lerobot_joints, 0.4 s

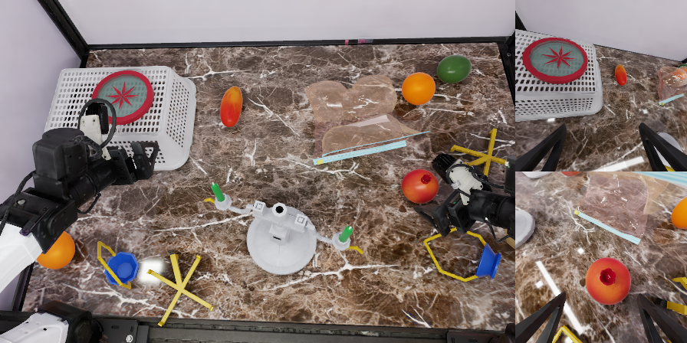R joints 6 77 30 -6 -31 -33, 298 -298 63, 48 54 -69, 72 -69 -4, 95. L joints -15 64 43 -16 3 -21, 337 301 179, 75 -25 -61, -7 -95 31, 95. Camera -6 -5 850, 41 8 -91, 4 -100 -7
{"right_j1.pos": 5.8, "right_j2.pos": 77.4, "right_j3.pos": 29.9, "right_j4.pos": -6.2, "right_j5.pos": -31.4, "right_j6.pos": -33.2, "right_grip.pos": 100, "left_j1.pos": -14.9, "left_j2.pos": 64.2, "left_j3.pos": 43.4, "left_j4.pos": -16.2, "left_j5.pos": 2.7, "left_j6.pos": -20.5, "left_grip.pos": 100}

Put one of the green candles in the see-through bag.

{"right_j1.pos": 10.4, "right_j2.pos": 87.8, "right_j3.pos": 30.2, "right_j4.pos": 7.7, "right_j5.pos": -26.9, "right_j6.pos": -27.5, "right_grip.pos": 100, "left_j1.pos": -14.9, "left_j2.pos": 64.2, "left_j3.pos": 43.4, "left_j4.pos": -16.2, "left_j5.pos": 2.7, "left_j6.pos": -20.5, "left_grip.pos": 100}
